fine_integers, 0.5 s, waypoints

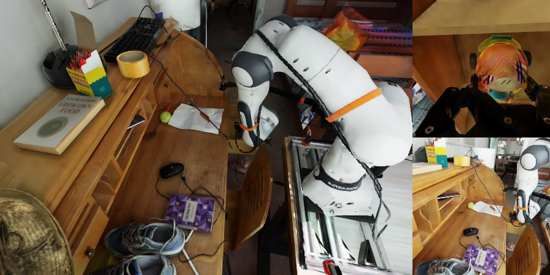R 276 -432 101, -4 -44 -90, 100 2 -6, 68. Camera 327 443 925, 15 -68 -72, -98 -21 0
27564,-43241,10148,19531,20245,-5123,6847

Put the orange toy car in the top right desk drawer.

28627,-42930,6576,19677,21655,-3038,2846
